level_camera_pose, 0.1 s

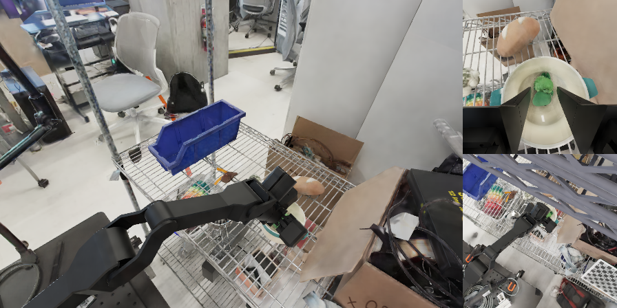R 164 599 392, 52 77 36, 57 0 -82, 43. Camera 649, 2 68 74, 100 -3 0
R541650348552577536557500418043

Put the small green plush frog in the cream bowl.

R538642346552577536557500418067
